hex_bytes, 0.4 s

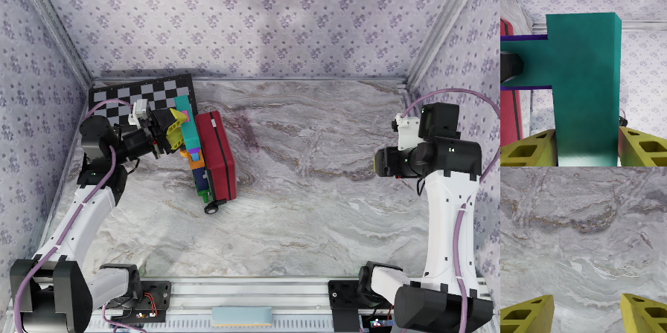R 330 697 413, -1 88 47, 100 0 2, 45. L -153 641 486, 87 2 50, 0 -100 3, 38. Camera 953, 0 86 50, 100 0 0

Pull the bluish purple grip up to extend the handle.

8008008008008008008438007F18057F47DB82CC48
